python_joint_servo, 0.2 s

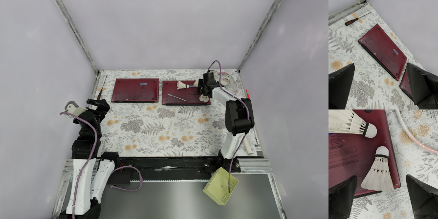R joints 9 108 74 -15 17 14, 467 -264 90, 66 -17 -73, -20 -98 4, 80. L joints -4 28 49 -36 -26 -45, 220 344 314, 90 38 -22, 43 -66 61, 87. Camera -185 6 982, 50 2 -86, 0 -100 -2
right.servo_j([0.158, 1.890, 1.286, -0.265, 0.288, 0.245])
right.gripper.move(0.080)
left.servo_j([-0.070, 0.482, 0.851, -0.622, -0.451, -0.790])
left.gripper.move(0.087)

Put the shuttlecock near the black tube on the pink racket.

right.servo_j([0.172, 1.842, 1.233, -0.277, 0.251, 0.274])
right.gripper.move(0.081)
